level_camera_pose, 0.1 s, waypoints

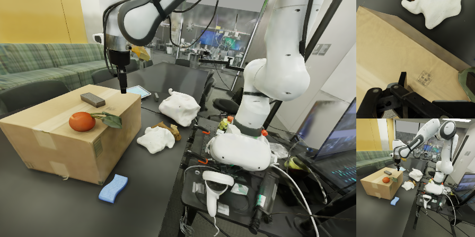R -218 234 575, -5 98 17, 41 18 -90, 88. Camera 614, 8 53 85, 99 -15 0
R445558394495598517541518410088

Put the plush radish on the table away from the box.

R442553373499600507552506415088
